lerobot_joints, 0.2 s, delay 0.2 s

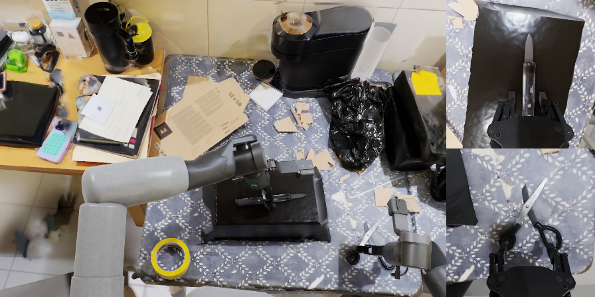R joints -38 88 22 -116 125 51 -45, 340 -396 65, 26 -1 -97, -6 -100 0, 68. L joints -106 6 118 -75 -92 48 -22, 449 -95 129, 7 -30 -95, -98 -22 0, 42. Camera -2 19 1200, 48 3 -87, 9 -100 2
{"right_j1.pos": -37.8, "right_j2.pos": 87.6, "right_j3.pos": 22.2, "right_j4.pos": -115.9, "right_j5.pos": 125.2, "right_j6.pos": 50.6, "right_j7.pos": -45.0, "right_grip.pos": 94, "left_j1.pos": -106.0, "left_j2.pos": 5.7, "left_j3.pos": 118.0, "left_j4.pos": -74.7, "left_j5.pos": -91.8, "left_j6.pos": 48.5, "left_j7.pos": -22.4, "left_grip.pos": 58}

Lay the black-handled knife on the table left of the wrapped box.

{"right_j1.pos": -37.8, "right_j2.pos": 87.6, "right_j3.pos": 22.2, "right_j4.pos": -115.9, "right_j5.pos": 125.2, "right_j6.pos": 50.6, "right_j7.pos": -45.0, "right_grip.pos": 94, "left_j1.pos": -105.6, "left_j2.pos": 5.8, "left_j3.pos": 118.2, "left_j4.pos": -74.8, "left_j5.pos": -91.7, "left_j6.pos": 48.1, "left_j7.pos": -22.2, "left_grip.pos": 16}
